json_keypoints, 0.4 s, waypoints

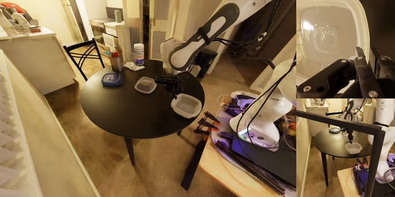R 419 95 88, -33 0 -94, 94 -1 -33, 13. Camera 252 612 555, 44 -58 -69, -79 -62 2
{"arm": {"points": [458.8, 94.7, 201.0, 403.0, 94.7, 93.5, 434.3, 94.4, 82.4]}}

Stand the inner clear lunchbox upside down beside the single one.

{"arm": {"points": [458.1, 93.0, 257.1, 409.1, 92.9, 147.1, 428.1, 92.7, 140.5]}}
